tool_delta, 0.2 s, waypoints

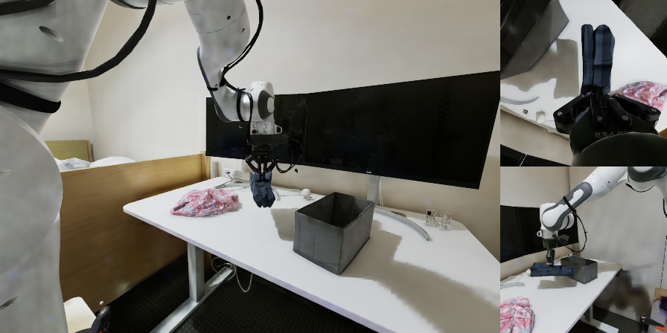R 50 191 728, 3 100 5, -100 3 -5, 9. Camera 374, 0 19 98, 100 -2 0

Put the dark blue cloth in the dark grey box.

R523459456498504522491
